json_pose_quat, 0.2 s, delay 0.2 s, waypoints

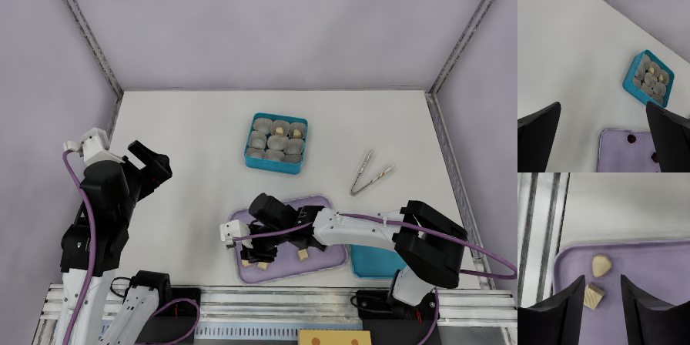R 115 74 70, -13 69 -71, 98 18 0, 36. L 231 290 311, 92 10 -37, 27 -85 46, 86. Camera -160 18 965, 50 3 -86, 2 -100 -3
{"right": {"position": [0.115, 0.074, 0.070], "rotation": [0.291, -0.592, -0.712, -0.242], "gripper": 0.036}, "left": {"position": [0.231, 0.290, 0.311], "rotation": [0.114, 0.789, 0.252, 0.549], "gripper": 0.086}}

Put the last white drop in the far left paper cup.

{"right": {"position": [0.111, 0.079, 0.043], "rotation": [0.292, -0.595, -0.708, -0.242], "gripper": 0.056}, "left": {"position": [0.231, 0.290, 0.312]}}
